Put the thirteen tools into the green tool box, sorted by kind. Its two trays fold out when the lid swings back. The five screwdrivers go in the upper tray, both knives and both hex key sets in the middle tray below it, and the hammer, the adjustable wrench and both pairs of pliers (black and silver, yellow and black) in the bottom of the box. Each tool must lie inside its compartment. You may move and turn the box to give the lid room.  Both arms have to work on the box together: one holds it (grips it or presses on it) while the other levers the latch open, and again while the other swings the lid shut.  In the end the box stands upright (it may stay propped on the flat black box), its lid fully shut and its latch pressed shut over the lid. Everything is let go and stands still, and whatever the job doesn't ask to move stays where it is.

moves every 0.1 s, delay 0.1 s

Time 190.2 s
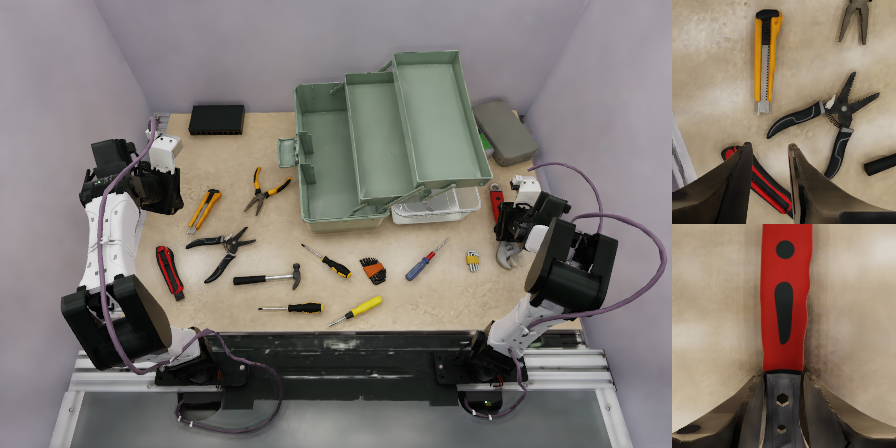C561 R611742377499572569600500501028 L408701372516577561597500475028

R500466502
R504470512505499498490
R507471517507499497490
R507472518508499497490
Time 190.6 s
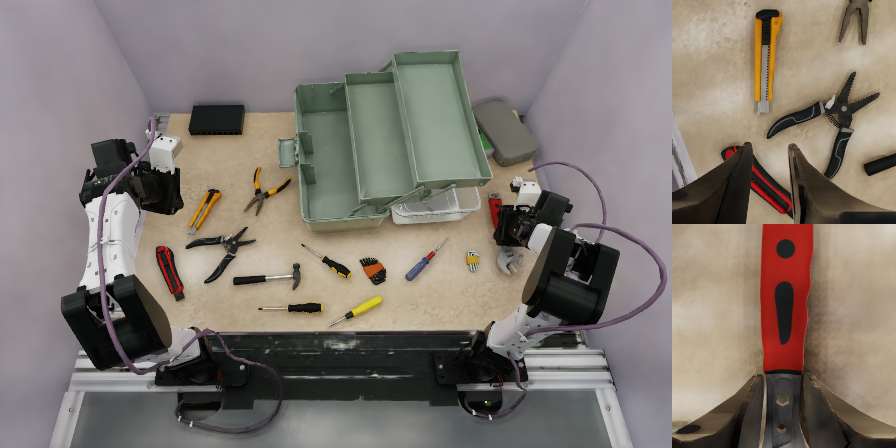C561 R610740373498577564600503500028 L408701372516577561597500475028

R507472518508499497490
R507473518509499496490
R507475518509499496490
R505480515508499497490
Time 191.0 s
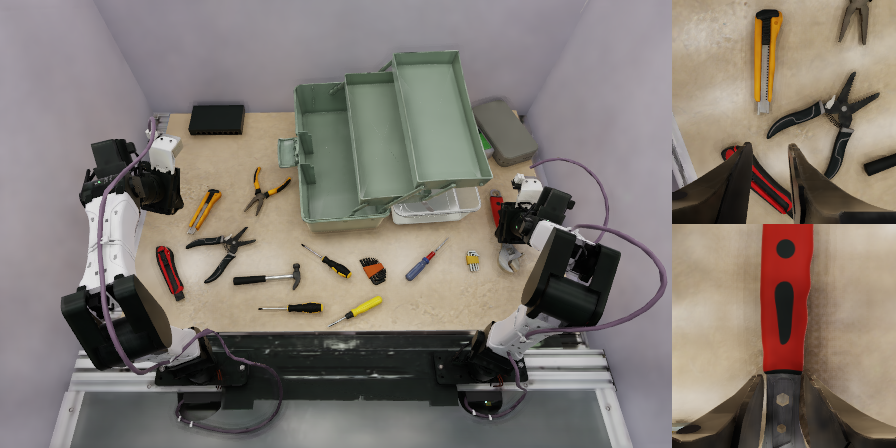C561 R610736375498575566600502500028 L408701372516577561597500475028

R503488511506499498490
R501496506504499499490
R500500504
R499501503
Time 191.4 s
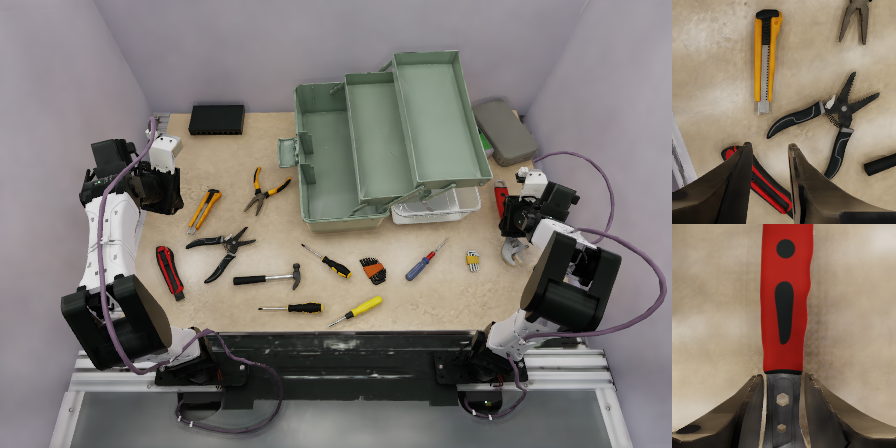C561 R612733377500572569600500500028 L408701372516577561597500475028

R498502501
R498503499
R497504498
R497505497
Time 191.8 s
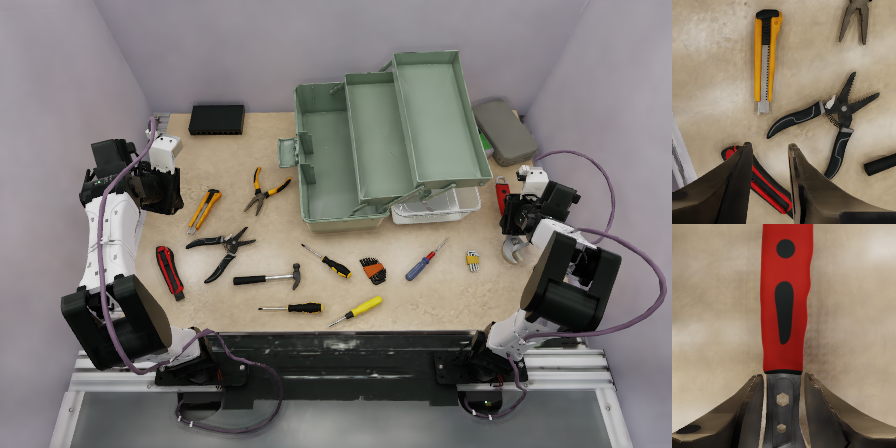C561 R612732379500571571600499501028 L408701372516577561597500475028

R498505496
R498505496
R498505496
R499504498
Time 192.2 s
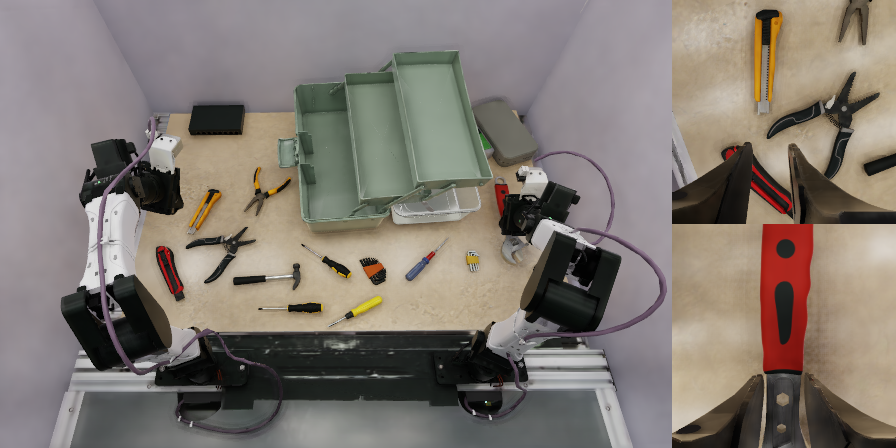C561 R611733378499571570600500501028 L408701372516577562597500475028

R500502499
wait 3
R501478495501502502490
R502456491502504503490
R503433487504506504490
R506414489507507504490
